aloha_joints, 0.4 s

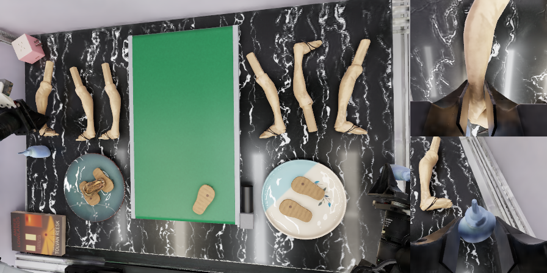R joints -35 93 27 51 -18 -5, 365 -498 101, 93 -27 -24, -28 -96 0, 44. L joints 18 132 107 -36 10 14, 511 456 48, 51 -1 -86, 2 -100 2, 20. Camera 453 -198 705, -1 20 -98, -1 -98 -20
[0.316, 2.297, 1.865, -0.627, 0.177, 0.245, 0.23, -0.609, 1.623, 0.479, 0.887, -0.307, -0.082, 0.50]

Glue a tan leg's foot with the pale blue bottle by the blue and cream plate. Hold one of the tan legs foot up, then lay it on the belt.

[0.318, 2.248, 1.874, -0.633, 0.182, 0.243, 0.00, -0.612, 1.617, 0.479, 0.861, -0.311, -0.076, 0.00]
